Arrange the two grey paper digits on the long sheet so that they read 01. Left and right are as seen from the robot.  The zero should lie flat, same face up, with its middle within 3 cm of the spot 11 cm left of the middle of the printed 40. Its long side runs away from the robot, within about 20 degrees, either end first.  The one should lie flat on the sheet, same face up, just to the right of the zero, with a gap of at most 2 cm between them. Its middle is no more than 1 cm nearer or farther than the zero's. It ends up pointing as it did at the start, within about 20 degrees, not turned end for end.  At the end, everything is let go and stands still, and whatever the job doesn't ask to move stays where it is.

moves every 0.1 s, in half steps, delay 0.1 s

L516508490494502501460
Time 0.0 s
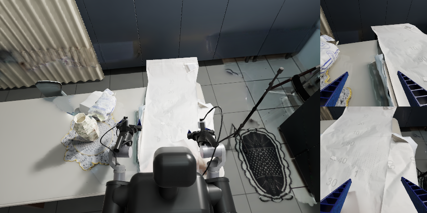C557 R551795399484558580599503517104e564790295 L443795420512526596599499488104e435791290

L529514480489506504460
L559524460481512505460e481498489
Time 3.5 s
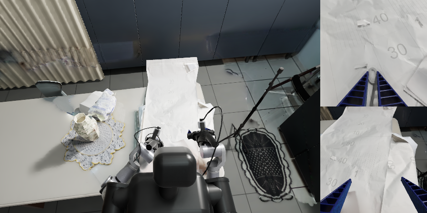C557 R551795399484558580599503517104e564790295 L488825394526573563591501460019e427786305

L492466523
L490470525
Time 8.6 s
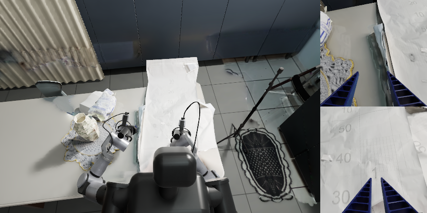C557 R528817406507573568599501489021e558786313 L441802410511567573599500485060e401770307

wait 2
R499512508
R500522514500502498500
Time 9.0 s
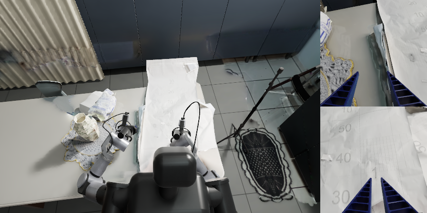C557 R528818406507573568599500489021e558786313 L441801410511567573599500485060e401770307

R502528516e523490520
R500528516e533486525
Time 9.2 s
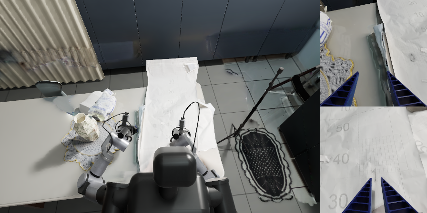C557 R528820407508573568599500488021e559785314 L441801410511567573599500485060e401770307

R506522513
R501520506
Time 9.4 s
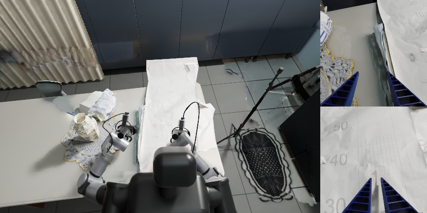C557 R528824409508573568599500488021e562784316 L441801410511567573599500485060e401770307

R499516504
R502512500e526488516
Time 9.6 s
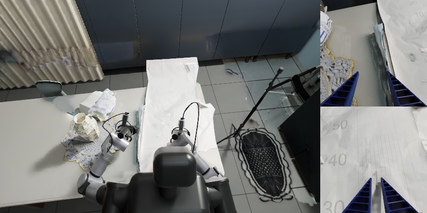C557 R528825410508573568599500488021e563784317 L441801410511567573599500485060e401770307

R500506500500500500480e531486521
R502506498500498498480
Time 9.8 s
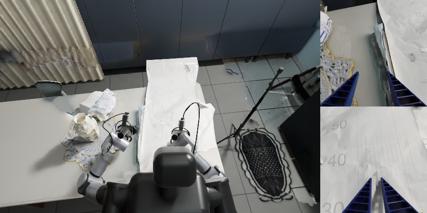C557 R529825410508573568599500488009e565783318 L441801410511567573599500485060e401770307

R499506496498500500492
R499506496
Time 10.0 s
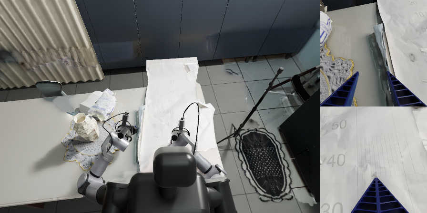C557 R529825410508572568599500488002e566782319 L441801410511567573599500485060e401770307

R498498498e514490514
R496490497e517486519
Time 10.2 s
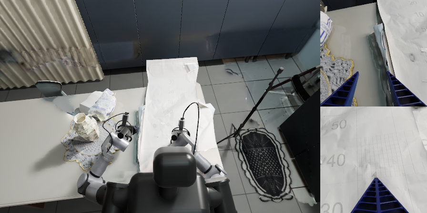C557 R528825410508573568599500488002e567782319 L441801410511567573599500485060e401770307

R488478500
R477466505
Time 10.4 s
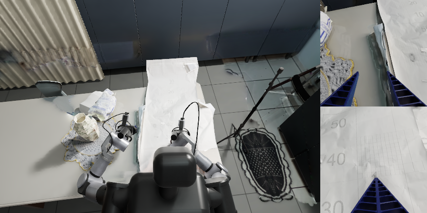C557 R528824410509574567599499488002e567780322 L441801410511567573599500485060e401770307

R471468506
R471474506
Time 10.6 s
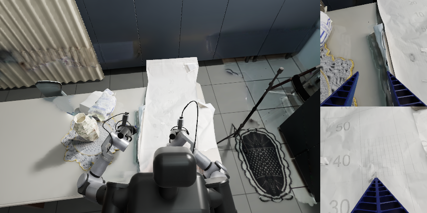C557 R525821410509574567599500488002e565780324 L441801410511567573599500485060e401770307

R483486504e499488518
R495494503e508492511
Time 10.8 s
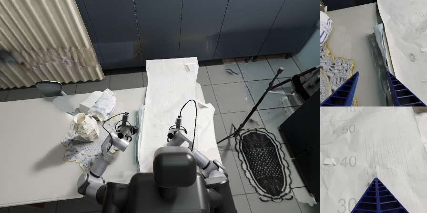C557 R522819410508574567599500488002e565779325 L441801410511567573599500485060e401770307

R504496503
hold
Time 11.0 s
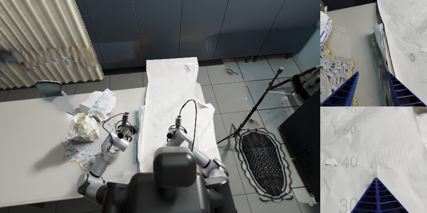C557 R523819410508574567599500488002e565778326 L441801410511567573599500485060e401770307

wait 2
R483494508502498500499
R466492511
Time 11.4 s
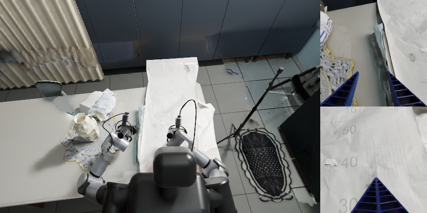C557 R522819411508573568599500488002e564778326 L441801410511567573599500485060e401770307

R435490518502494502499
R413488525501492504499e454472540
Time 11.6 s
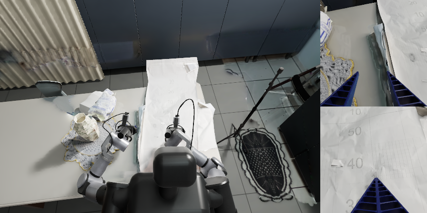C557 R516818412507573568600500490002e560776329 L441801410511567573599500485060e401770307

R400494529501490506499e447462545
R400500531501490504499
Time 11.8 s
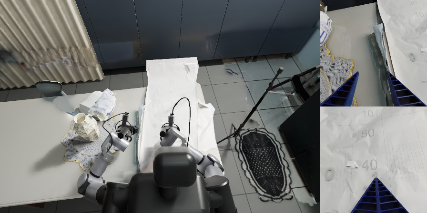C557 R508817415503573568600503493002e556774332 L441801410511567573599500485060e401770307

R413512527500492502499
R426520523500494502499
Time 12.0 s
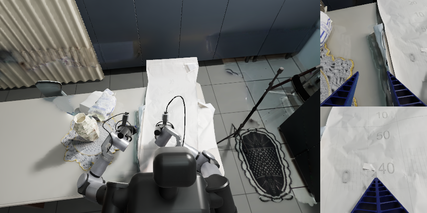C557 R495817418499572569600504497002e548770335 L441801410511567573599500485060e401770307

R451530517e468468522
R466534511e481472521
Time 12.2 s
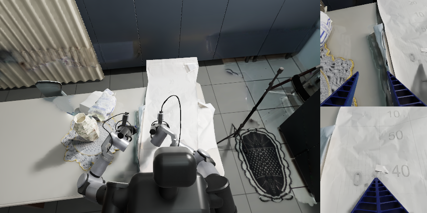C557 R488820420497573568600506498002e544767337 L441801410511567573599500485060e401770307

R488528510
R494522501
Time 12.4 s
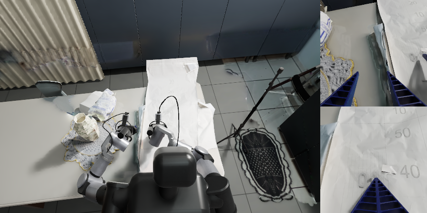C557 R487823421497573569600505498002e542766338 L441801410511567573599500485060e401770307

R500512500e507494507
R500504500e509494507
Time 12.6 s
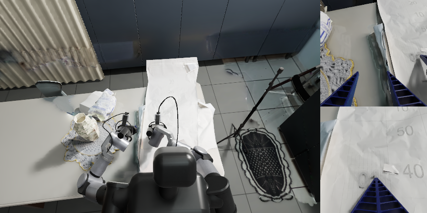C557 R486825421497573568600505498002e541765339 L441801410511567573599500485060e401770307

R503498505
hold
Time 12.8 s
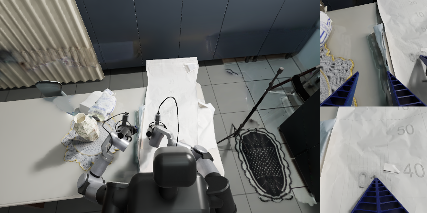C557 R486825421498573569600505498002e542765339 L441801410511567573599500485060e401770307

hold
R500502500500498500514
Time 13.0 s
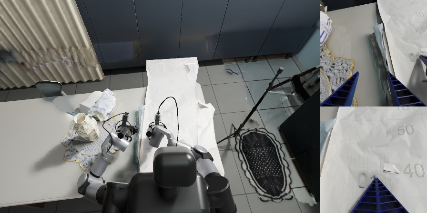C557 R486825421498573569600505498002e542765339 L441801410511567573599500485060e401770307

R500502500500498500511
R500500500500500502507
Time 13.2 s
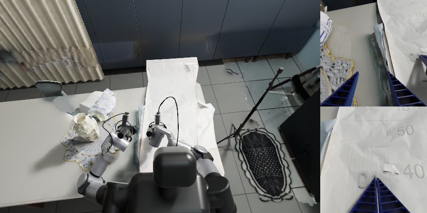C557 R487825421497573569600505499012e542765339 L441801410511567573599500485060e401770307

Re510484514
R500490498e513478520
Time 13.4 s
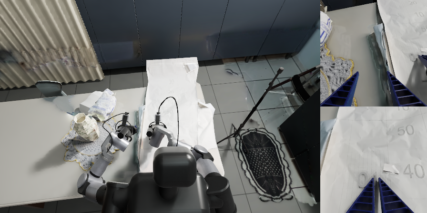C557 R487825421497573568600506498012e542764340 L441801410511567573599500485060e401770307

R502476502
R511464496500500500540
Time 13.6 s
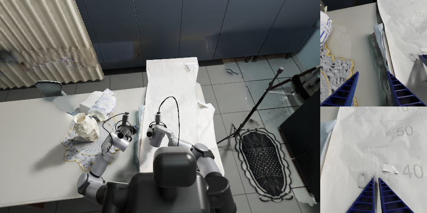C557 R487823421497572569600505499012e544762341 L441801410511567573599500485060e401770307

R523454493500500500540
R546452489500500502534
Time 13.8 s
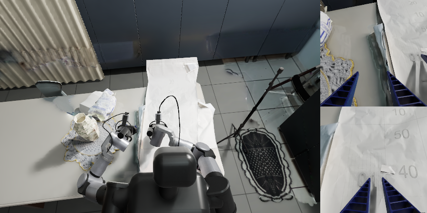C557 R489818421498572569600504499044e548762343 L441801410511567573599500485060e401770307

R567456482500500502516e585490513
R588466477500500502506e599492503
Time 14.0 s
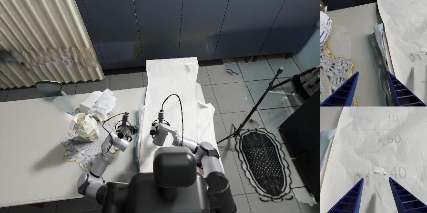C557 R497813419498572569600505498059e556761344 L441801410511567573599500485060e401770307

R593474472
R585482470
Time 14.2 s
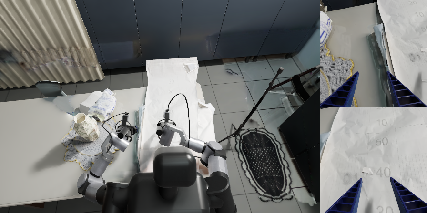C557 R504811418497572570600505499059e564761343 L441801410511567573599500485060e401770307

R568480476
R547484481
